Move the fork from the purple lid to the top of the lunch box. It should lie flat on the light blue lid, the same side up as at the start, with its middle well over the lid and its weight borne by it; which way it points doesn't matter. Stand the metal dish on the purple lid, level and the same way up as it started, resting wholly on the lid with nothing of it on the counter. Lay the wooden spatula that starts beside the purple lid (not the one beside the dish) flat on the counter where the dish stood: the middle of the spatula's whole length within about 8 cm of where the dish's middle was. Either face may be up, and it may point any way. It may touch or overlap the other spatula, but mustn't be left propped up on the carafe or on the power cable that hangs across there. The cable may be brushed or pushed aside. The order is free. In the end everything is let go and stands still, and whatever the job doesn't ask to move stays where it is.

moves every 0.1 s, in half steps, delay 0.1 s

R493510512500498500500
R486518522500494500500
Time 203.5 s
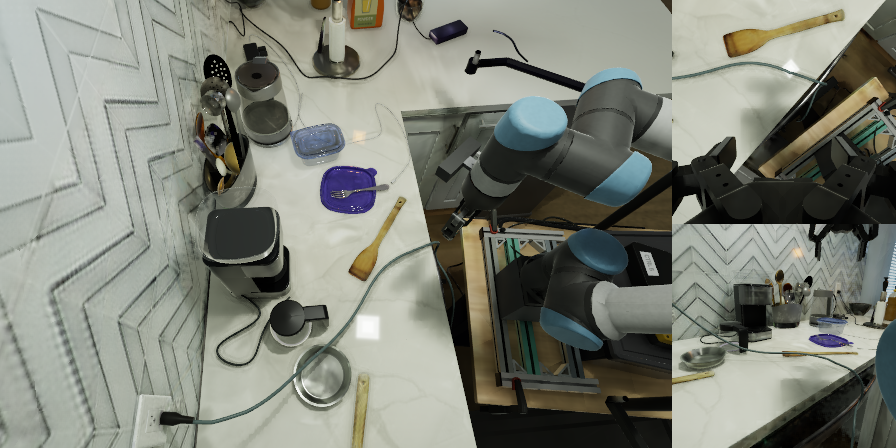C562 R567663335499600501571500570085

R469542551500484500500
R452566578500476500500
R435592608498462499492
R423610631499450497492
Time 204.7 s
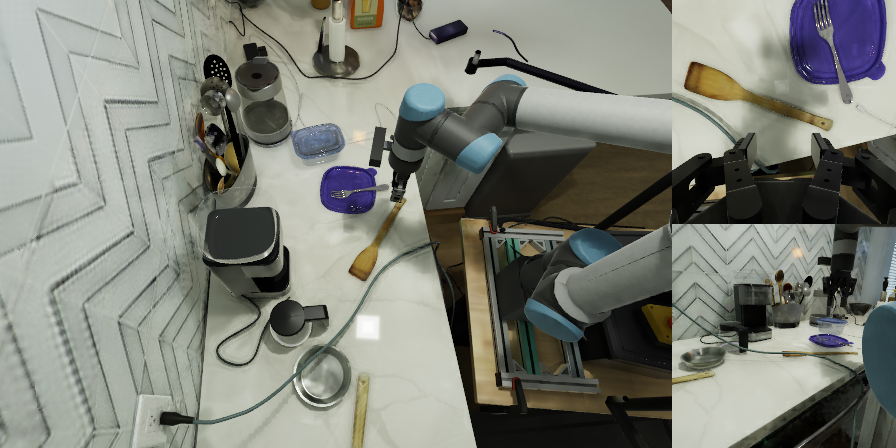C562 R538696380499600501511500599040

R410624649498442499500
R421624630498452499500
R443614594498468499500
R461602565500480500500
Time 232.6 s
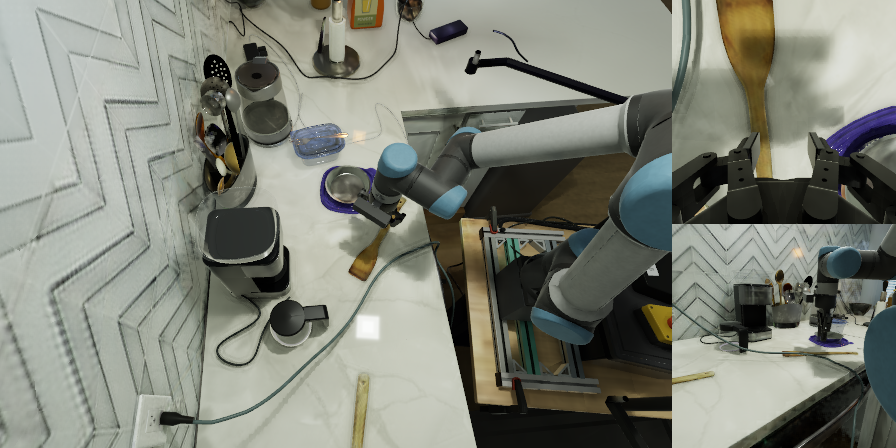C562 R533724369497600504417495556044

R520500463494490494500
R514502476497496498500
R509504484
R506504490
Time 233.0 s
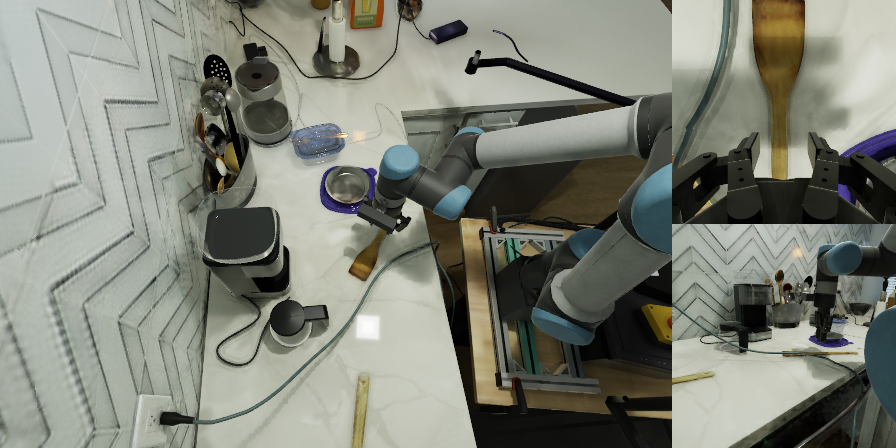C562 R536724364500600500414500551044

R504504493
R503504495
R503502495
R502502497
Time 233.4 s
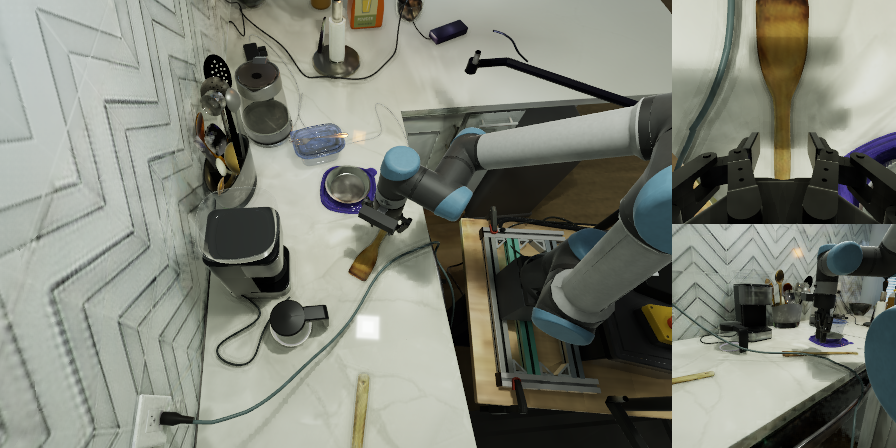C562 R536724363500600500414500551044

hold
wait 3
R497514501
R497528501
R497548501
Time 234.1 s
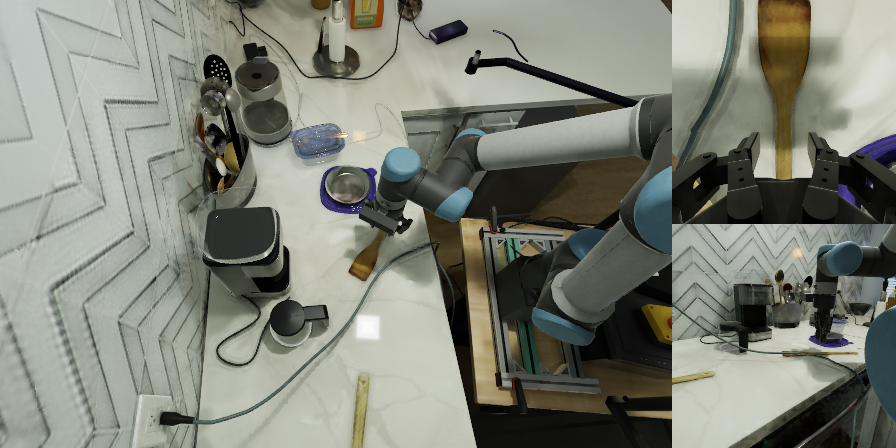C562 R536725363499600500414500551044

R499564502
R500566500
R500564500
R502552501
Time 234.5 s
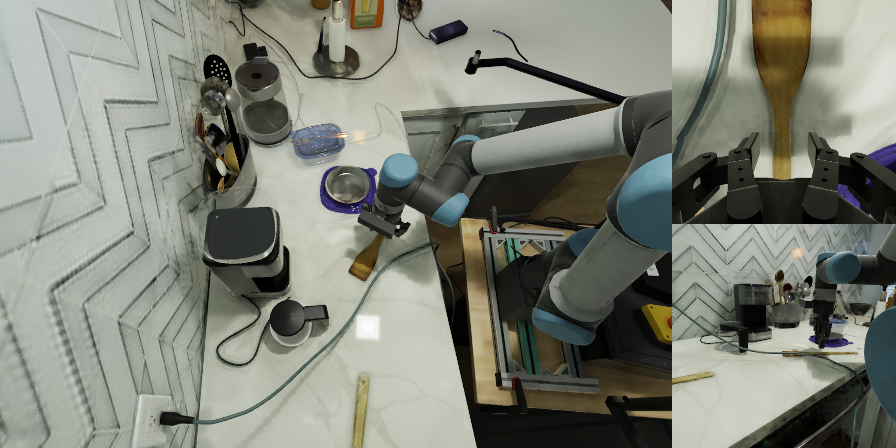C562 R536730363499600500414499551044

R502542501
R503530499
R503520499
R503514499
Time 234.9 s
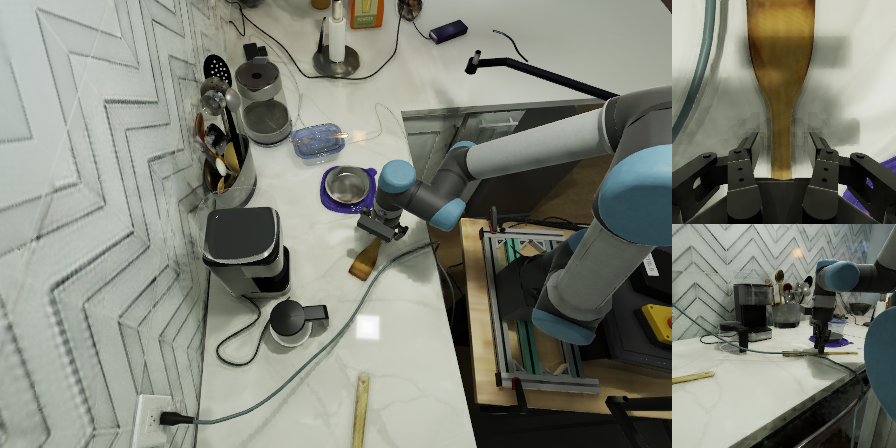C562 R536735363499600500414499551044

R503510499
R502508501
R502506501
R500504500
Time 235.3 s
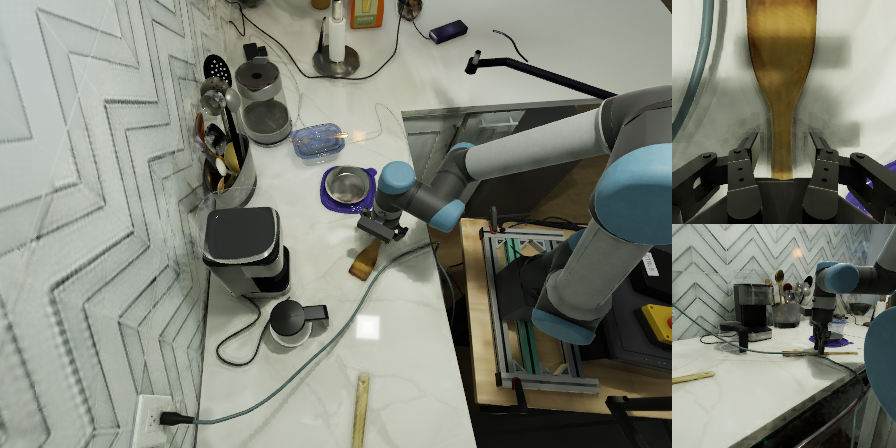C562 R536736363499600500414500551044

hold
hold
hold
hold
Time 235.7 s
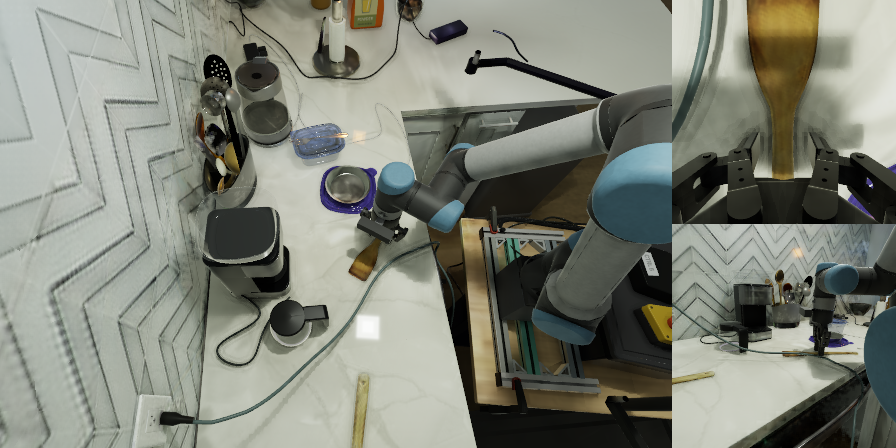C562 R536737363500600500414500551044

hold
R499498502500498500460
R500498500500498500460
R500498500500498500460
hold
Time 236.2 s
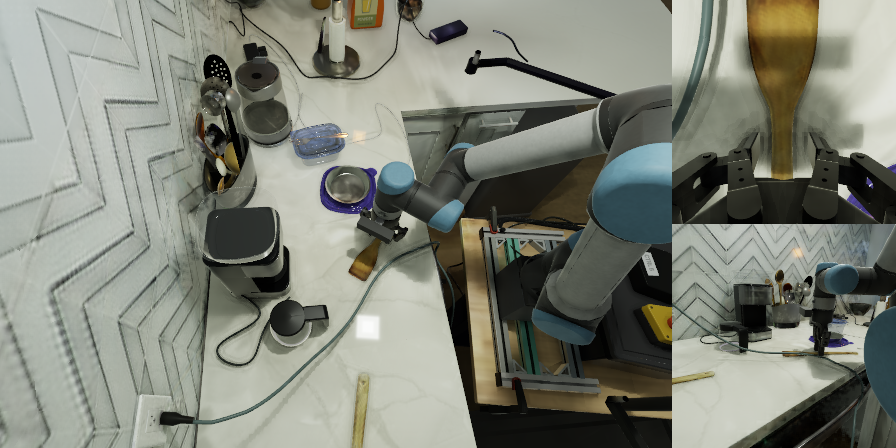C562 R536737363500600500414500551038

R500498500500500500468
R500498500500500500478
R500486500500500500478
R500472500500500500478
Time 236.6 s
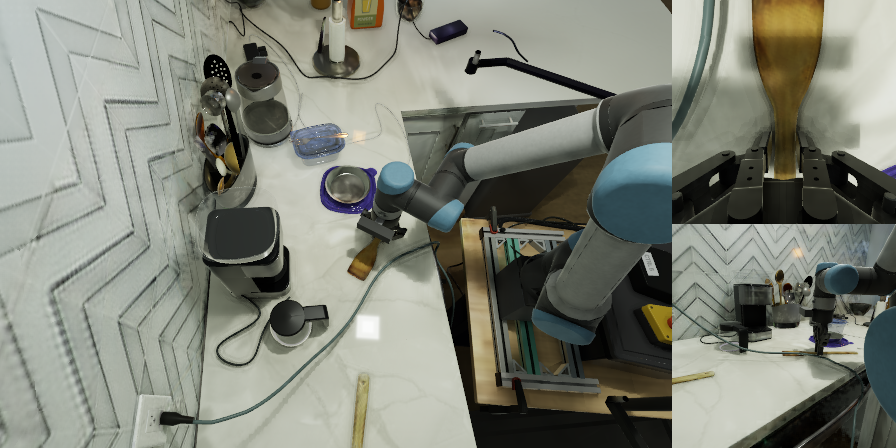C562 R536737363500600500414500550022

R499442502
R499416502
R499404502
R500402500
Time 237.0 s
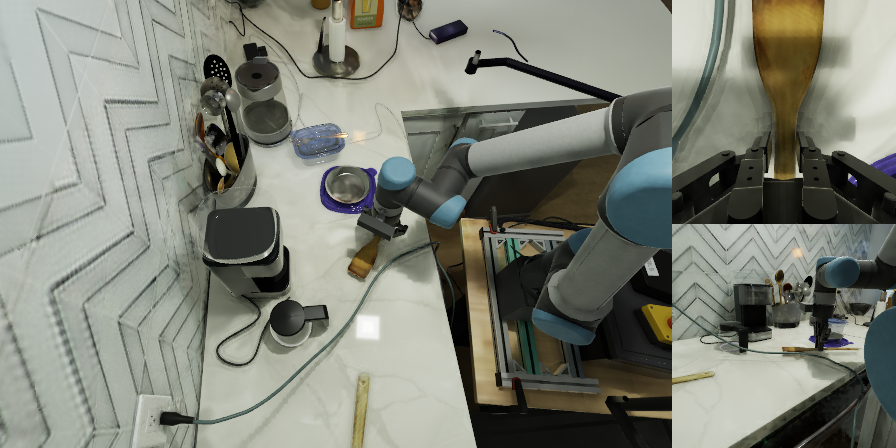C562 R536730363500600499414501550022

R500416500
R500430500
R500452500
R500470500
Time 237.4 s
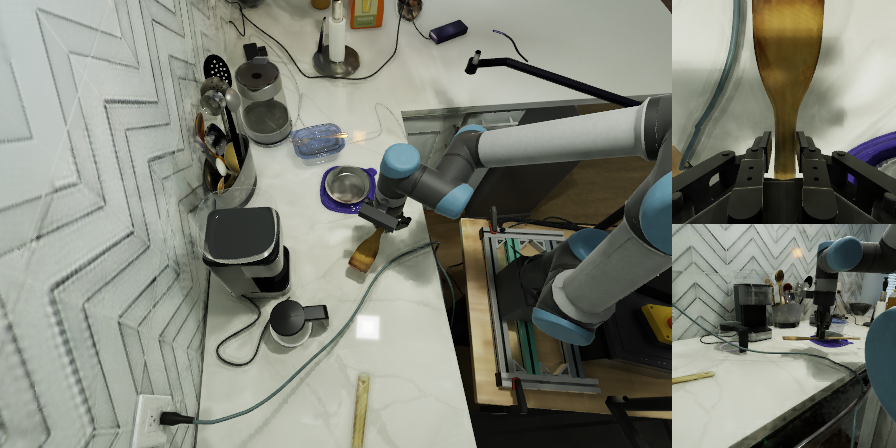C562 R536721363500600499414501550022

R500482500
R499490502
R499496502
hold
